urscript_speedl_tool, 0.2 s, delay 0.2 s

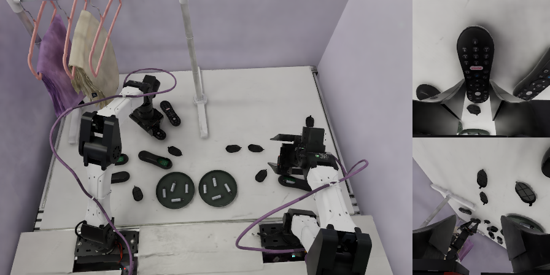R 226 847 434, -17 81 56, -8 55 -83, 79. L -226 942 589, -14 98 12, 64 0 76, 40. Camera 967, -1 86 50, 100 1 0

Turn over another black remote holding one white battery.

speedl(in_tool([-0.121, -0.086, 0.029, 0.67, -0.72, -0.53]), a=5) # right
rq_move(20) # right
speedl(in_tool([-0.072, 0.160, -0.133, -1.06, -0.26, -0.12]), a=5) # left
rq_move(179) # left
